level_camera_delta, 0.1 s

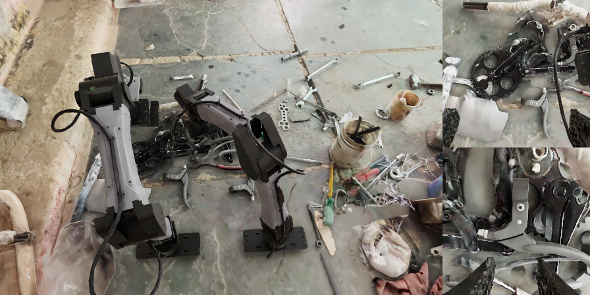R -54 782 550, 6 96 29, 94 -15 32, 39. L -229 567 446, -4 88 47, 100 1 8, 94. Camera 880, 0 85 53, 100 -1 0

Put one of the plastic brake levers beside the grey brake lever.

R494496517509503501502 L500500500
